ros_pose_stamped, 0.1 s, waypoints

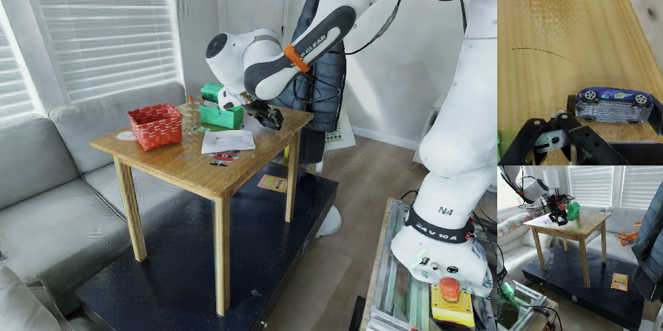R 507 -101 19, -15 -63 -76, -97 23 0, 68. Camera 142 670 369, 43 -74 -52, -86 -51 0
pose: {position: {x: 0.5070, y: -0.1006, z: 0.0187}, orientation: {x: 0.584, y: -0.734, z: 0.215, w: 0.271}}
gripper: {position: 0.0680}

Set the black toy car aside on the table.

pose: {position: {x: 0.5069, y: -0.1007, z: 0.0184}, orientation: {x: 0.584, y: -0.735, z: 0.215, w: 0.269}}
gripper: {position: 0.0795}
